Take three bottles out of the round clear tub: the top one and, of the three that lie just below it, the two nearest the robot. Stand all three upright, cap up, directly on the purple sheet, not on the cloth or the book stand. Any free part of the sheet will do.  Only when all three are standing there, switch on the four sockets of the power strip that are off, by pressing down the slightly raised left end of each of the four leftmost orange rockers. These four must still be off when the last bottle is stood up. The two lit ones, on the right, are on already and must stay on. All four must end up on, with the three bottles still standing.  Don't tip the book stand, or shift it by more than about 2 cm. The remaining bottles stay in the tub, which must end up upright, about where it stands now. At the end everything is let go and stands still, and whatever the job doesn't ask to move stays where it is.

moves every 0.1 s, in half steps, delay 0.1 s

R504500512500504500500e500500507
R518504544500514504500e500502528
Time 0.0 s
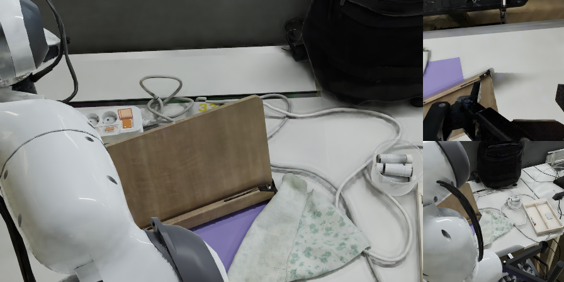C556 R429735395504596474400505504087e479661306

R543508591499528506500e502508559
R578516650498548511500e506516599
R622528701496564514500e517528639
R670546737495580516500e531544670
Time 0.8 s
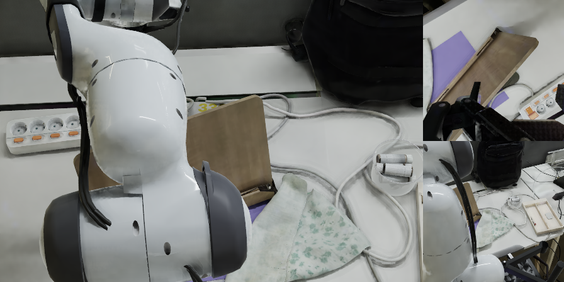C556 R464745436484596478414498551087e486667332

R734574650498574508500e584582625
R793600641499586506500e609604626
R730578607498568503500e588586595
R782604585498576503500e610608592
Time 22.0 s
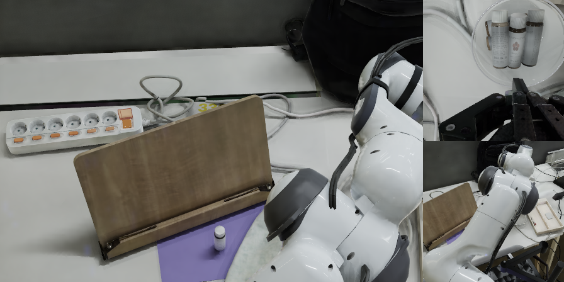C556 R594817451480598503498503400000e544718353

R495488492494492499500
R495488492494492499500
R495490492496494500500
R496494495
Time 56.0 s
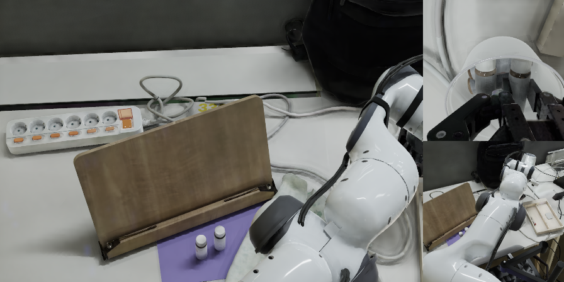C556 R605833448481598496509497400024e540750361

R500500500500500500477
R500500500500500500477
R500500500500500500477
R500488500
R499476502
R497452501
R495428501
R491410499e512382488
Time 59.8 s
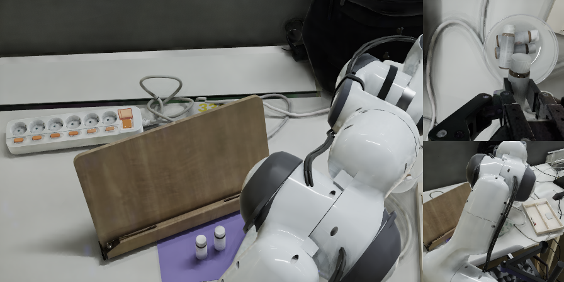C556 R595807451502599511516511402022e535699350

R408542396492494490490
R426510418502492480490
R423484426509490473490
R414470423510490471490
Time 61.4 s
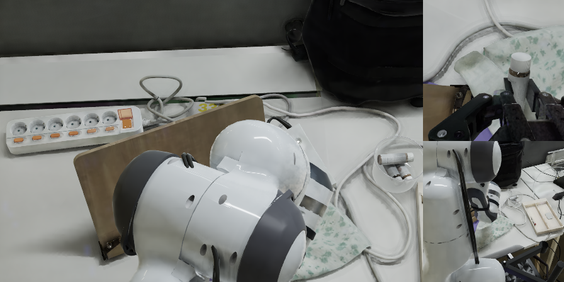C556 R544811417540587530544511411022e500669335

R429460455520492467490
R426458456520492467490
R425456455522492467490
R426456453522490467490
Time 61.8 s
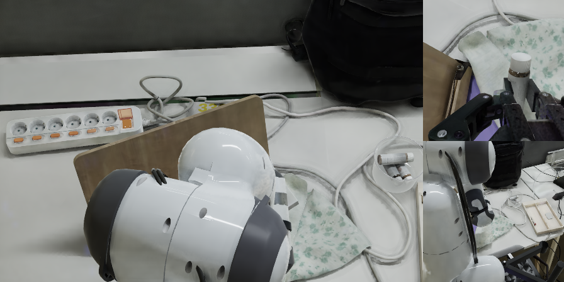C556 R532810411549579537550510414022e494666328

R426456453522490467490
R426456453522488467490
R426458456521488468490
R425460458521488468490
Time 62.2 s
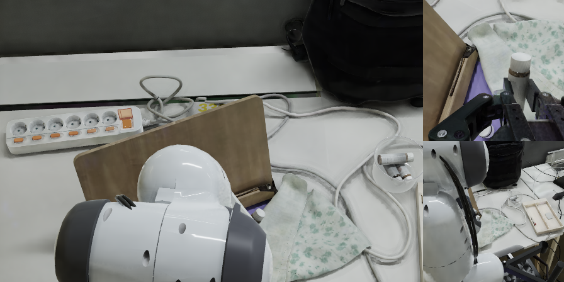C556 R519808403558567546557508418022e488663321

R423470461521490468490
R422478467521490468490
R418494477520490470490
R418508486519490472490
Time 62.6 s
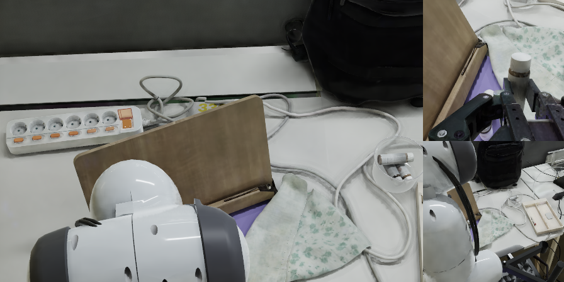C556 R506806397563554556563506423022e482663319

R420526497516492473490
R421540504515492474490
R426554511513494475490
R429566518512496477490
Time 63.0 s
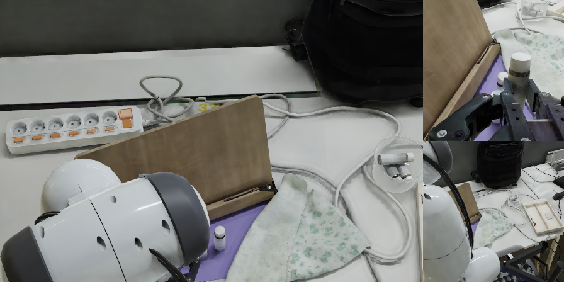C556 R494808394565541564569503428022e473667328

R447572522510498483490
R463576522508502486490
R484574523505504491490
R494566522504504493490
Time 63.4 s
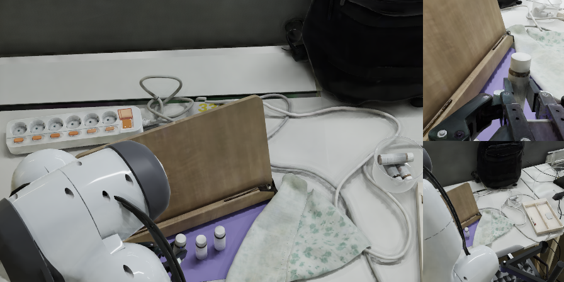C556 R485818395565535568572500430022e463677343

R498548522506504494490
R500538523507502497490
R502530524507502497490
R502524524507500497490
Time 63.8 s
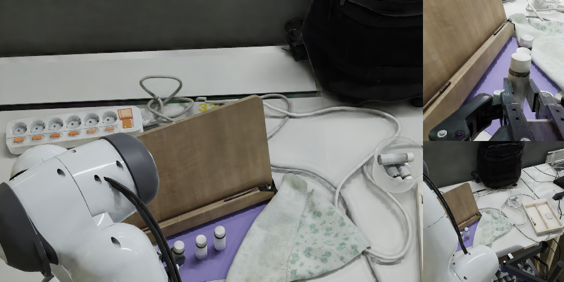C556 R484826396567534566571499429022e459685351

R504518524507500497490
R504516521507500497490
R505514519505500496490
R506510517505500496490
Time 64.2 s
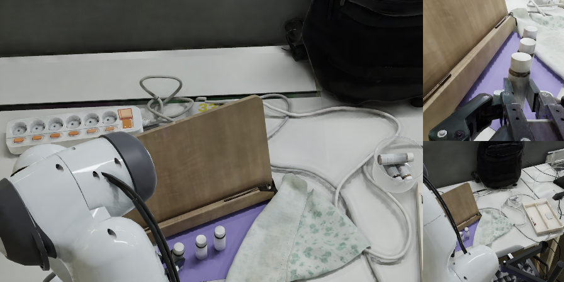C556 R484830397567534566570499429022e458688354

R506510517507498497490
R506508517507498497490
R504508516507498497490
R504508516
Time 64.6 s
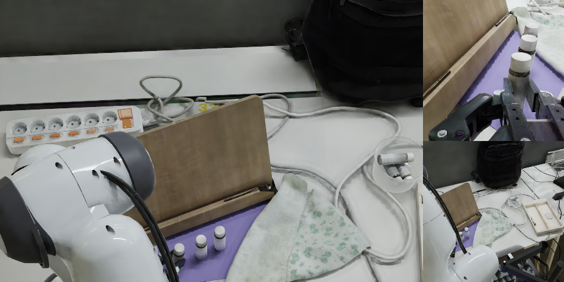C556 R484831397567533566570499429022e457690356

R502508515
R503508514
R503508514
R503508514
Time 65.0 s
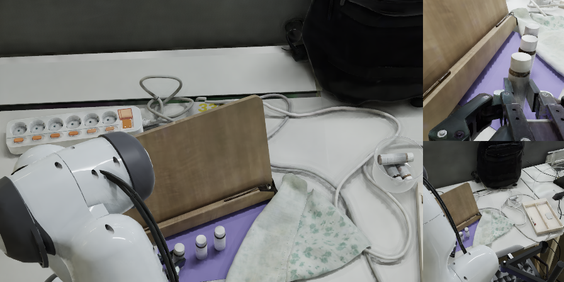C556 R484831398567532567570500429022e457691356

R502508513
R500508507
R500508504
R500506504
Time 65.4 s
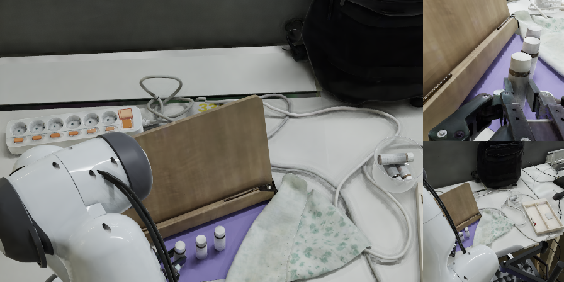C556 R485831399567531567571500429022e456692356

R501506503
R499506502
R499506502
R500506500
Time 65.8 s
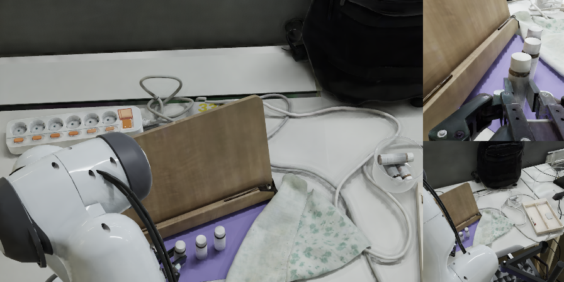C556 R485831399567530567571500429022e456692356

R500506500
R498506499
R498506499
R498506499
R498506499
R498504499497500501521
R498502499497500501521
R498502499497500501521
R500498500499502502514
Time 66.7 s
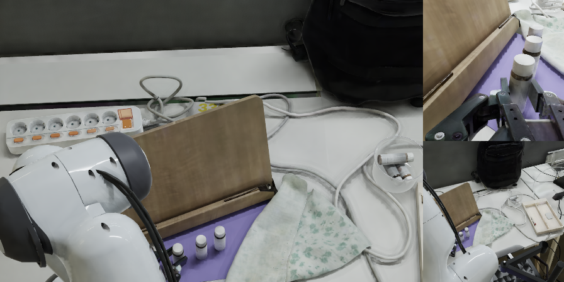C556 R485832399567531568571500430034e456692357

R493488491500502500505
R486478485
R470464468
R453450453501504503500
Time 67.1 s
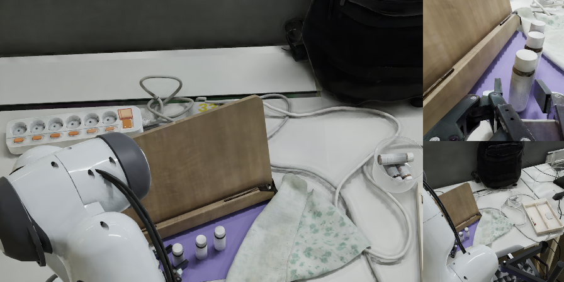C556 R484833399567531567571500430043e455693357

R440432457504512509500
R431416468509520517500
R432404485512528523500
R431404498513534529500
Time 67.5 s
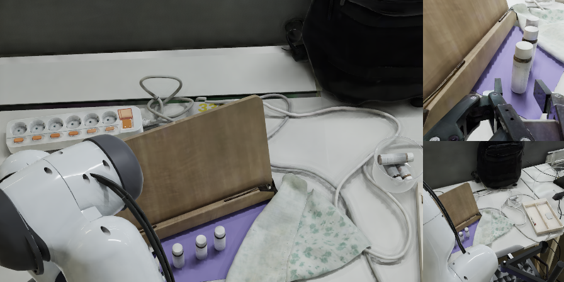C556 R475829394569534564566505425043e454689353

R434406505514538532500
R435410508513540533500
R438414507512540535500
R439418505510540534500
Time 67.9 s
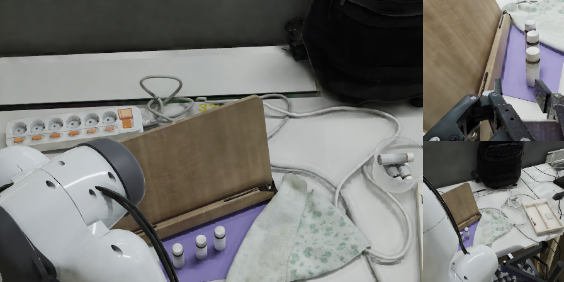C556 R463819396574541554550522416043e457681345

R440420503510540534500
R438422502510540534500
R438422502509538536500
R436424501511538537500
